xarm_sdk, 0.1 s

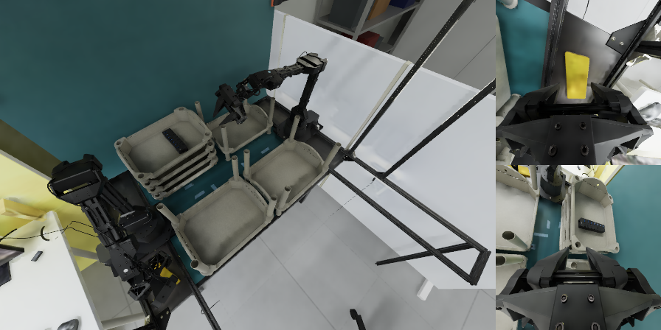R 75 0 344, 30 69 -66, 89 5 46, 36. L -202 508 37, -1 0 -100, -37 93 0, 73. Camera -451 275 867, 43 -36 -83, -63 -77 0
right.set_servo_cartesian([74.8, -0.2, 343.6, 145.3, -36.8, 115.9])
right.set_gripper_position(415)
left.set_servo_cartesian([-201.5, 508.0, 37.0, 179.8, -0.6, -158.3])
left.set_gripper_position(845)

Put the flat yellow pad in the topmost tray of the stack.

right.set_servo_cartesian([74.9, -0.2, 343.9, 145.4, -36.8, 116.0])
right.set_gripper_position(420)
left.set_servo_cartesian([-199.7, 509.1, 27.3, 179.7, -0.1, -158.9])
left.set_gripper_position(850)
